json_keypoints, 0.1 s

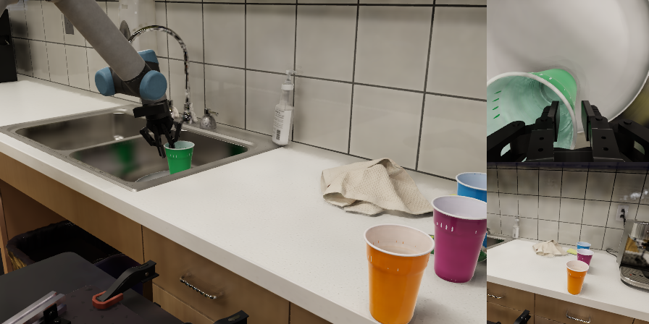R 642 105 -22, 13 -14 -98, -63 75 -19, 22. Camera -258 -1106 429, 68 67 -31, 70 -71 0
{"arm": {"points": [626.5, 122.5, 95.3, 655.3, 89.2, -18.4, 628.8, 121.1, -26.6]}}

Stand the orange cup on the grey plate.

{"arm": {"points": [627.1, 123.2, 98.5, 655.8, 89.8, -15.1, 629.4, 121.7, -23.3]}}
